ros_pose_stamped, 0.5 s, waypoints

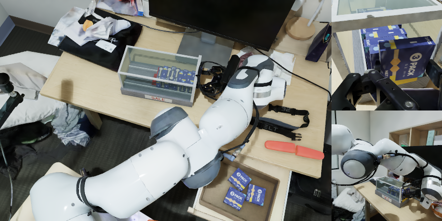R 685 -89 97, 3 91 -42, 100 -3 -1, 68. Camera 49 -212 1122, 39 17 -90, 40 -92 0
pose: {position: {x: 0.6853, y: -0.0888, z: 0.0968}, orientation: {x: -0.607, y: -0.584, z: -0.386, w: 0.377}}
gripper: {position: 0.0683}

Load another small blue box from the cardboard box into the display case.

pose: {position: {x: 0.6764, y: -0.0723, z: 0.0934}, orientation: {x: -0.589, y: -0.607, z: -0.369, w: 0.386}}
gripper: {position: 0.0676}
